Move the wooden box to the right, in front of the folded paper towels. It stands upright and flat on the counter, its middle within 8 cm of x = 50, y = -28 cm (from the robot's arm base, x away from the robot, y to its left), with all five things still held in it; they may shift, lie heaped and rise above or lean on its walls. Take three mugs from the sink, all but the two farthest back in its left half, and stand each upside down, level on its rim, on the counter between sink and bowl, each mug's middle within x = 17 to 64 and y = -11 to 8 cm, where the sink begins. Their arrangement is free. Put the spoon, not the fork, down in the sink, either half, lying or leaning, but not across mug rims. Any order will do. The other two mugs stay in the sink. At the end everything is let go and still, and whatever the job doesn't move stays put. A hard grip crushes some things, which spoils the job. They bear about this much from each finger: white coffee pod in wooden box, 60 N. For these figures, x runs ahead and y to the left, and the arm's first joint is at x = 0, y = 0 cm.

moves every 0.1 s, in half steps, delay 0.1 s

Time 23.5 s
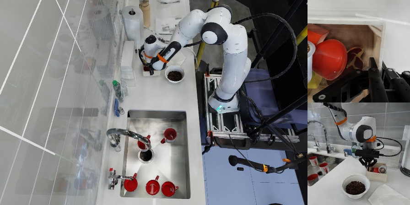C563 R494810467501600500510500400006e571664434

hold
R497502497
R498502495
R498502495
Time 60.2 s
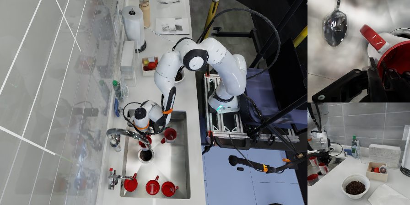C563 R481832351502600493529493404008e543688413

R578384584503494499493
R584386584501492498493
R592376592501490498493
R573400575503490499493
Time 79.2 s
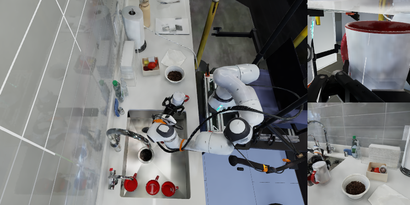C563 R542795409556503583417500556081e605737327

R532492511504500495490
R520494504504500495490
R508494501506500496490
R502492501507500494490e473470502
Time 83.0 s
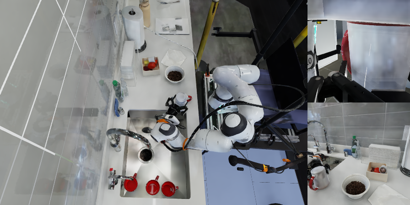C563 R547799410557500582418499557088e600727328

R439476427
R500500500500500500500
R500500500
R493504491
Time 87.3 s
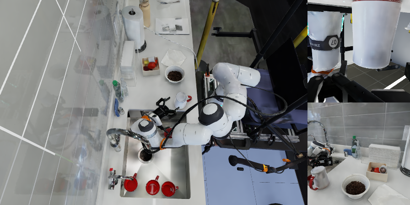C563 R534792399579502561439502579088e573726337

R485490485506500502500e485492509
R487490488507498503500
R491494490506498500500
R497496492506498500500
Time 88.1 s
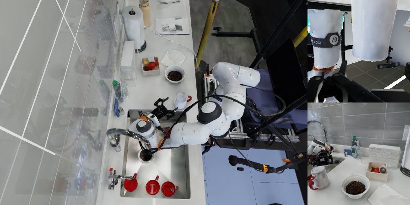C563 R532790397580502560440500580088e571726338

R502504496
R502502496
hold
hold
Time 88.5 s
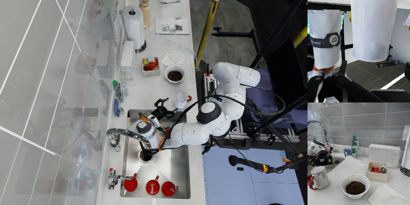C563 R532791396579500561439499579088e571726338

hold
hold
hold
hold
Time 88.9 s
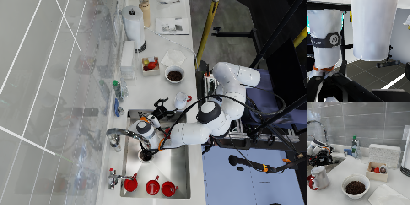C563 R532791396579501561439499579088e571725338

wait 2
R477492519491494501500
R455482536484488502500
R434474551476482501500
R440478547476486501500
R500500500500500500500
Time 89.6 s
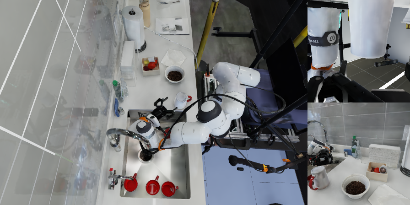C563 R530789397578501563437499578088e571724338

R500500500500500500500
R507506494
R503510497
R502510496
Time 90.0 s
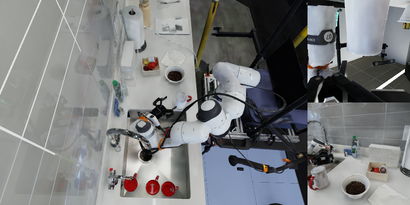C563 R529788398577501564436500577088e571723339

R501508498
R501508498
R500502506
R498496514
R494482530496498500500
R491470548493494501500
R469464565482486501500
R452462571471478501500
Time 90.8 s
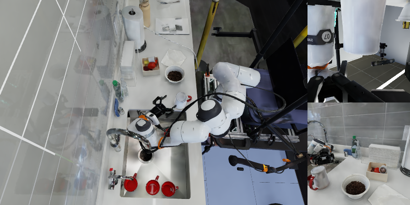C563 R528787401576501564436500577088e570722339

R445462566468476500500
R452468554461472499460
R460476544457468500460e544424492
R477486530453464498460e565414488
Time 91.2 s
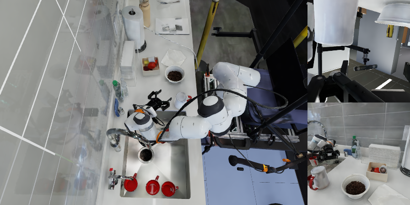C563 R519783410569512571428509569081e571715340

R495490517453460498462
R507494509453458498471
R515496506451458497481
R517498507450458497489
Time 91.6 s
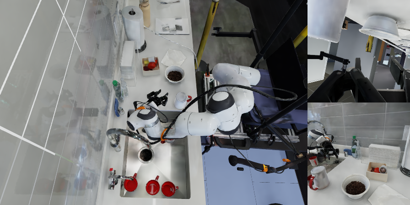C563 R515783412556529578417520552045e579704339

R519500508450460497500
R518502509450460497500
R519504508450460497500
R519504506448460496500
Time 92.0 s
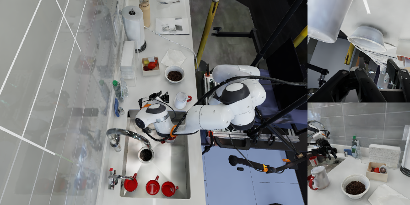C563 R515784411540547579409528530038e590690341

R520506504448460496500
R523516492448460496500e567394575
R527524483448460496500e562400581
R531538461451460497500
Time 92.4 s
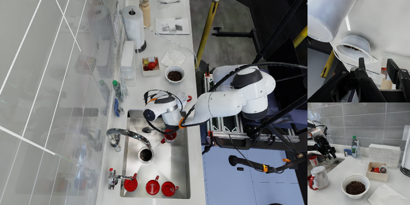C563 R515784411526564572405532506038e598676349

R536548443454460496500
R533546445462468497500
R533548440462468497500
R530550437462468497500
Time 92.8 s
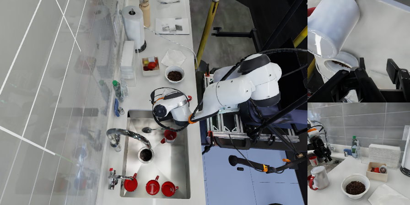C563 R519790402515578561406531484038e604666358

R526542448467472497500
R530546443464472498500
R530550437461472499500
R526544446466474499500
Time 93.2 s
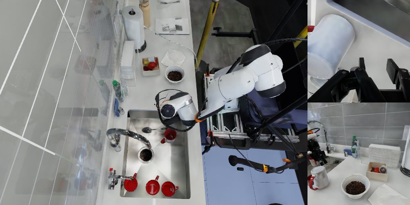C563 R521796393508586550409527468038e606661365

R531546441464474498500
R530548437462472497500
R527544444468474498500
R529548439466472499500
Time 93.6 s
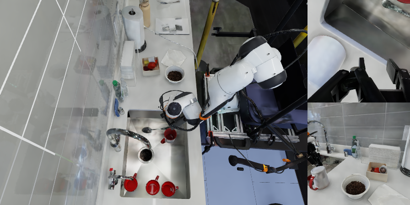C563 R524803383502593536414520453038e604657372

R528552436463470500500
R526544448468474500500
R526544452470476501500
R523540455472476499500
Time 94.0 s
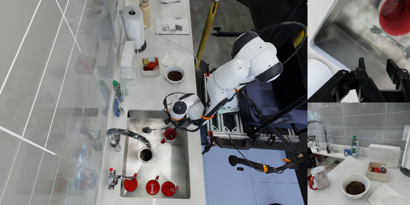C563 R528809372498598521420511441038e599655378

R520538461474476500500
R516532476480480501500
R515530491484482502500
R515530500486482503500
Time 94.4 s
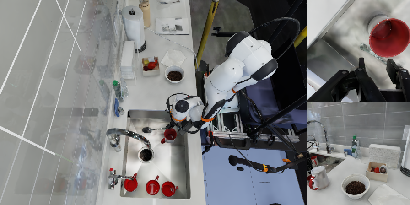C563 R530814364498600507426503433038e594656379

R517530507488484504500
R514528512490484503500
R513526516493486501500e479514483
R512526518495486502500e484516476
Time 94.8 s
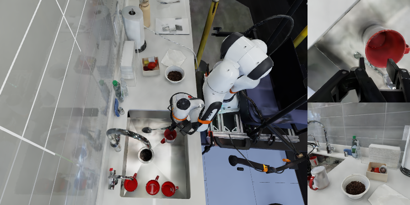C563 R532817361497600498430497429038e590657380

R510528517497486503500
R507532516498486504500
R502530520503490503500
R498526525505492504500
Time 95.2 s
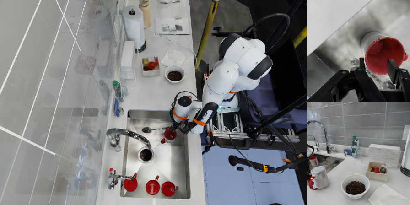C563 R534818360497600492433492426038e588657380

R496524526507494503500
R498522525507494503500
R498520525507496503500
R500520526508496501500
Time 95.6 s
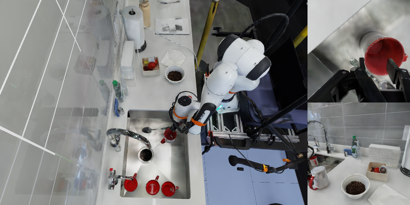C563 R534819360497600491434491426038e587658379

R500518522508496501500
R500514515506496500500
R499508508
hold
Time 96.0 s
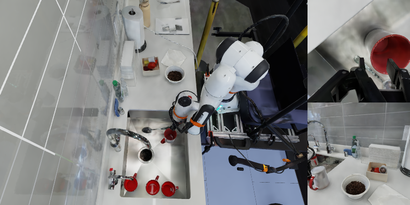C563 R534821363497600494435494424038e586659377

hold
R499494497
R501494498
R500494500
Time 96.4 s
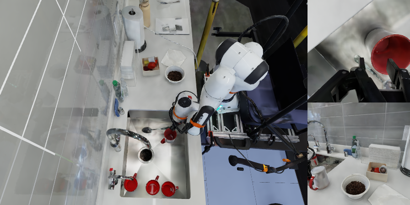C563 R534822363496600495436494423038e585660376

R499496502
R500496500
R502496501
R503496499
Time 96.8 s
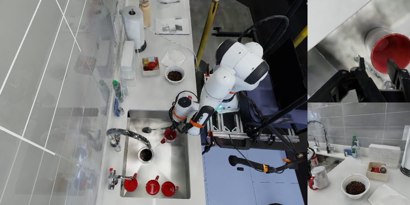C563 R534822363496600495436494424038e586660376

R503496497
R503496497
R503496497
R504498500
R504500500
R506500502
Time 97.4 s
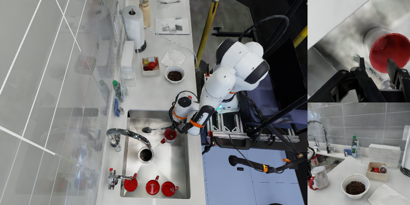C563 R533821363496600495436493424038e586660376

R506500502
R503530499
R497560497
R492578494
R484594491
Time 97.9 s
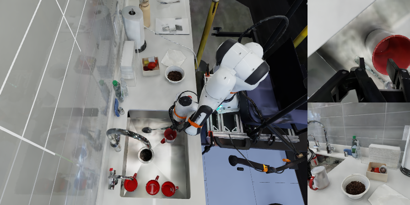C563 R535823363496600493434492426038e585661374

R481602492504496502500
R483590493506496502500e479588394
R484574496506494502500e495576407
R486554498506494502500
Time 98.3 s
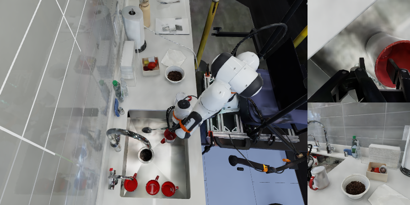C563 R535833362497600492433492426038e581669364

R485538500506494502500
R485528500503496503500e519538449
R486520503e523532453
R485518505503496503462
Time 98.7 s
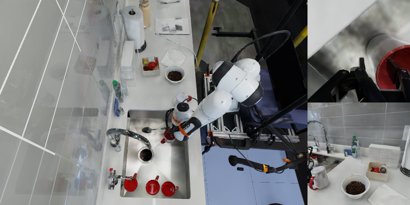C563 R534837362497600493434493425038e583673357

R490518504503496503462
R490518504503496503465
R491516505502498501474
R491512505502498501483
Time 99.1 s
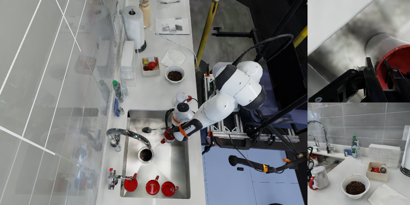C563 R534837362496600494434493425013e586675354

R495508502502498501492
R499506502502498501493
R499506502502500501493
R501506503502500501493
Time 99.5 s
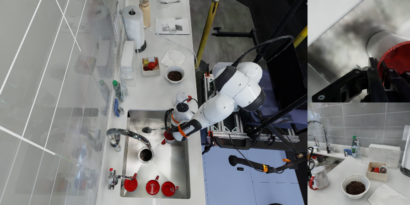C563 R533838362496600494435492424008e585676353

R501506503
R499506502
R499506502
R499506502
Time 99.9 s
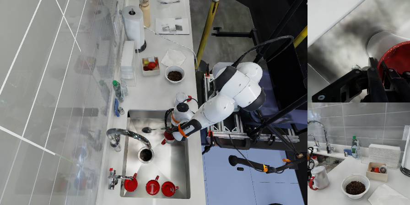C563 R533838362496600494435492424008e586676353

R497476512501502498493
R495446522501504498493
R483408543501510498493e537426567
R475374555498518499493e547396606
R468354552494530500493
R469350544490540498493
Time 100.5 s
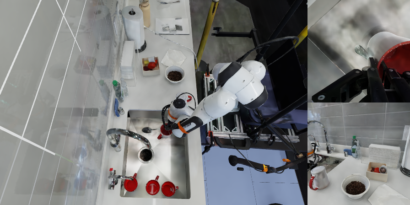C563 R525829371494600499433495426008e589671357

R468358537487546495493
R465368533485548494493
R464380529485550494493
R462390530485550494493e548458574
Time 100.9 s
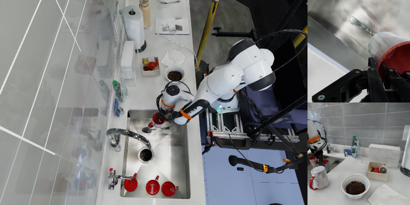C563 R512807380491600500420493441008e595659372

R455404536490550494493e537480532
R441410543494550493493
R437434554500550494493
R441458565505548493493
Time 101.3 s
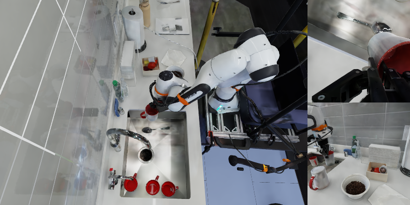C563 R502790386491599494408489462008e600655379

R457480562506542492493
R461502568506540492493
R461516568504542491493
R462522567504540491493
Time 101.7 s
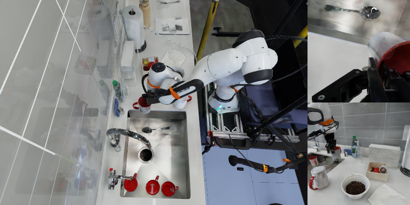C563 R492785395490599496402489481008e596656377

R468530558503538493493
R473532545503534493493
R478534532502530494493
R482534523500526494493
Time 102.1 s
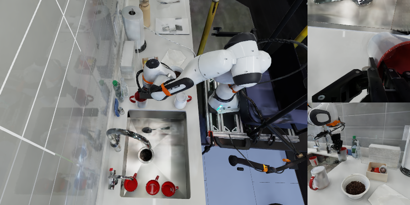C563 R486787404491600499400491497008e588659376

R486530518500524496493
R491528511500518496493
R496526505499514497493
R500524500499510497493
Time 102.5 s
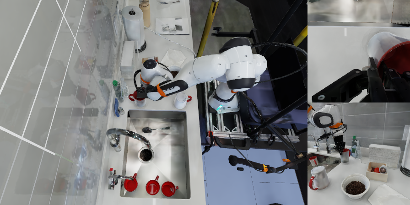C563 R484791407492600500400492504008e583662373

R501524498499510497493
R499524497499508497493
R498520499498508499493
R497514501498506499493
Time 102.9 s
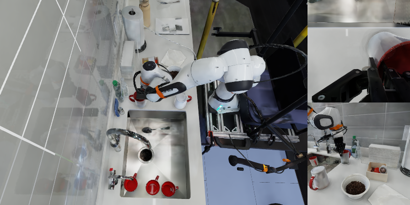C563 R484794406493600500400493505008e582664372

R497510501498506499493
R497506501497506501493
R496504500497506501493
R498504499
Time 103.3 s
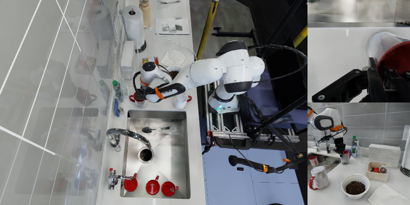C563 R484795407493600501400493506008e581665371

R498504499
R501504498
R503504497
R506504496
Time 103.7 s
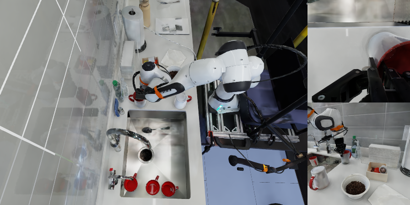C563 R483795407493600500400493507008e580665372

R506502496
R506502496
R508502497
R508502497
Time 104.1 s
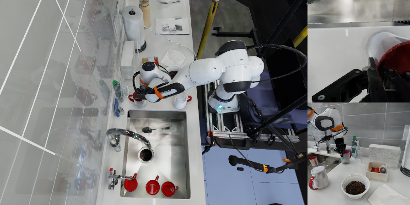C563 R483795407493600500401493508008e580665372

R508502497
R508502497
R508502497
R508502497
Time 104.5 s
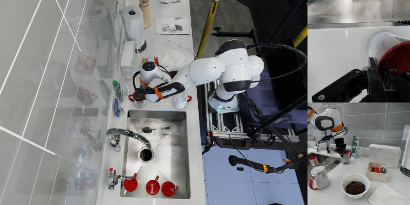C563 R483795407492600500401492508008e580664372

R507502499
R505502498
R504502500
R504502500
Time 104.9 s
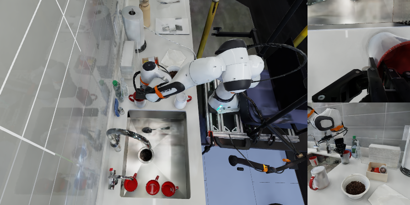C563 R484795407492600499401492509008e580664373

R504502500
R504502500501498498531
R504502500501498498531
R504502502501498498530
R500498504503500499527
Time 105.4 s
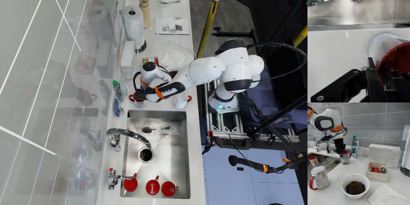C563 R484796406493600499401493508015e580664373

R493494506502500501518
R491492505502500501510
R492492503
R492492503
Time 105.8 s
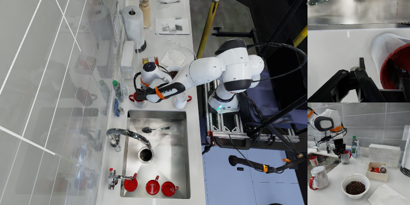C563 R485796406494600500400494508038e580664373

R492494503
R495496502
hold
hold
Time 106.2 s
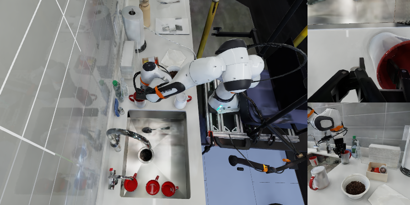C563 R484795407493600500401493508038e580664373

hold
hold
R504454500
R509406499
R513400488514496502500
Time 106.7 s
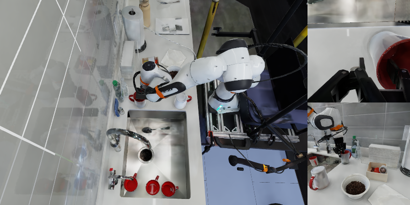C563 R484792407494600502401494508038e582663372

R522416472523490503500
R530452463534486501500
R537476468546484499500
R531494489542442491500
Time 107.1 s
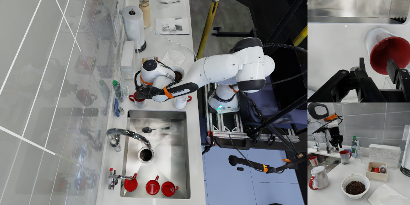C563 R486778403492599511400492502038e594660370

R520500508537402483500
R512506522527372472500
R505508524514358465500
R504510517508350460500
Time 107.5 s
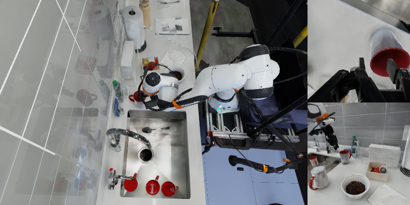C563 R488776401492595529410506456038e599662365

R504514502503346456500
R504518491499344454500
R505522483497344454500
R505522478497344454500
